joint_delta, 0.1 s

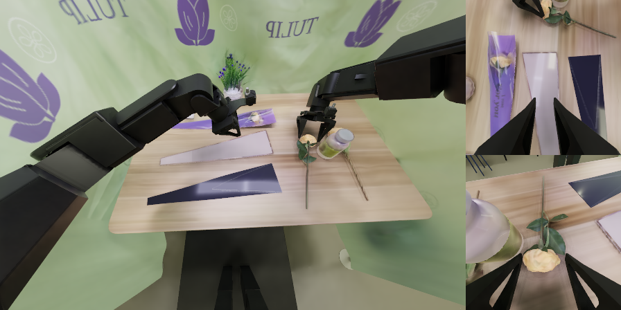R joints -85 30 134 -59 40 26 -89, 527 -288 33, -70 18 -69, 26 97 0, 69. L joints 50 -26 -59 99 63 -25 -74, 503 -2 111, 4 -52 -85, -100 -8 1, 29. Torso joints 100. Base. Camera 218 19 465, 48 -2 -88, -2 -100 1

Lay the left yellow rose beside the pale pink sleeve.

R508499504505495494500501 L500500500500500500500499 B500500500
